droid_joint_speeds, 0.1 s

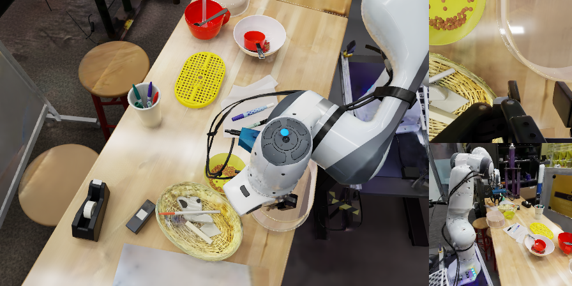R joints 7 15 41 -108 -11 118 -26, 421 421 132, -3 -2 -100, -98 20 3, 35. Camera 521 647 872, 2 -45 -89, -100 -7 1

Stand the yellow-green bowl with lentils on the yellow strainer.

[-0.10, 0.16, -0.06, 0.21, 0.00, -0.16, -0.21, 0.59]
